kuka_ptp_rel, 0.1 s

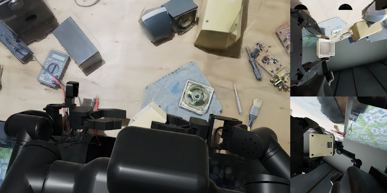R joints 15 -50 28 -117 99 -35 -35, 188 13 135, 5 100 1, -36 1 93, 91. L joints 34 22 13 -123 47 63 -70, 182 78 132, 9 -99 5, -36 2 93, 108. Camera 97 16 1103, 17 2 -99, 14 -99 0

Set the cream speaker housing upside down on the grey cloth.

R: PTP_REL {A1 -0.24, A2 0.70, A3 0.47, A4 -0.15, A5 0.19, A6 -0.09, A7 0.78}
R: GRIP(64.7)
L: PTP_REL {A1 -0.05, A2 -0.03, A3 -0.09, A4 -0.03, A5 -0.06, A6 -0.04, A7 0.08}
